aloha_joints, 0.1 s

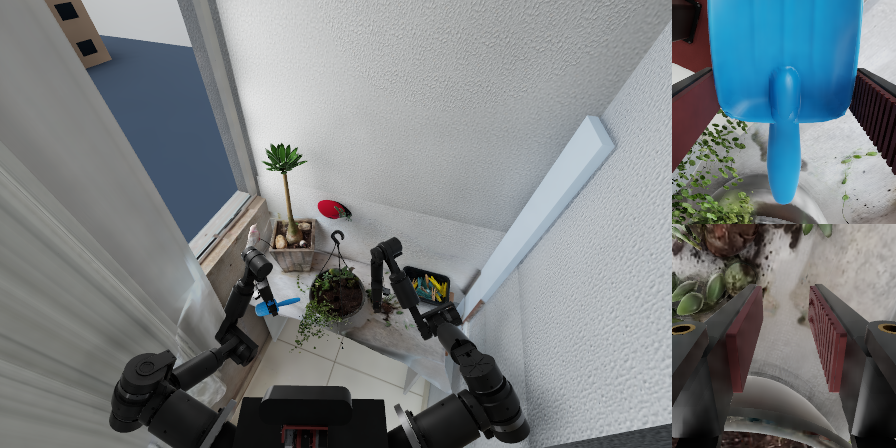R joints -47 82 92 -91 21 132 125, 458 -227 94, -5 -11 -99, -100 8 4, 28. L joints 27 105 -92 -88 -12 140 -161, 431 226 139, -2 -6 -100, 90 43 -4, 73. Camera -128 -46 1254, 68 0 -73, 1 -100 1
[0.480, 1.838, -1.604, -1.543, -0.213, 2.446, -2.814, 0.85, -0.822, 1.430, 1.606, -1.585, 0.367, 2.308, 2.187, 0.33]

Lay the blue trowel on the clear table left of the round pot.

[0.539, 1.797, -1.627, -1.498, -0.148, 2.292, -2.824, 0.71, -0.766, 1.378, 1.630, -1.403, 0.367, 2.178, 2.088, 0.35]
